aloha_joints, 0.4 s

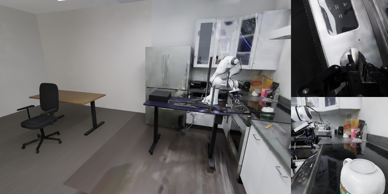R joints 15 16 21 -147 -63 136 27, 351 161 15, 24 -48 -84, -86 31 -42, 14. Camera -268 -2271 687, -32 91 -27, 94 33 0
[0.262, 0.279, 0.374, -2.570, -1.098, 2.379, 0.465, 0.16]

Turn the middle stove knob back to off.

[0.134, 0.231, 0.366, -2.597, -0.800, 2.561, 0.563, 0.00]
